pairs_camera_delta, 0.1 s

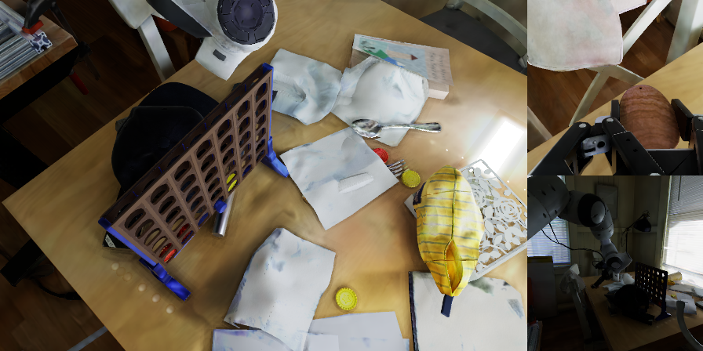R -64 -306 709, -13 -35 93, 97 -23 5, 52. Camera 548, 1 -45 -89

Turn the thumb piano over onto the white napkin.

position x=-34 y=-14 z=-91 rotation rx=-18.9 ry=-2.1 rz=-20.8 grip=-40
